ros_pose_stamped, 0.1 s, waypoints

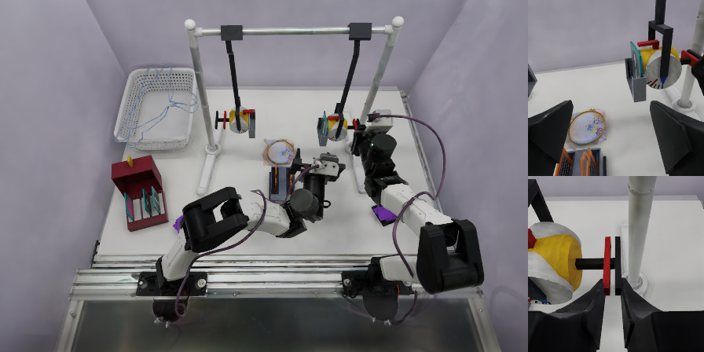R 411 -264 194, 98 0 -17, 0 -100 1, 17. L 314 -110 228, 97 -11 20, -10 -99 -7, 83. Camera -177 35 956, 50 0 -87, 0 -100 0
right_pose: {position: {x: 0.4115, y: -0.2641, z: 0.1937}, orientation: {x: 0.766, y: 0.004, z: 0.643, w: 0.004}}
right_gripper: {position: 0.0167}
left_pose: {position: {x: 0.3136, y: -0.1100, z: 0.2278}, orientation: {x: 0.630, y: -0.060, z: 0.774, w: 0.017}}
left_gripper: {position: 0.0826}

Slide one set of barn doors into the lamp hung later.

right_pose: {position: {x: 0.4119, y: -0.2659, z: 0.1945}, orientation: {x: 0.763, y: 0.006, z: 0.647, w: 0.009}}
right_gripper: {position: 0.0000}
left_pose: {position: {x: 0.3045, y: -0.0617, z: 0.2279}, orientation: {x: 0.657, y: -0.070, z: 0.748, w: 0.057}}
left_gripper: {position: 0.0837}
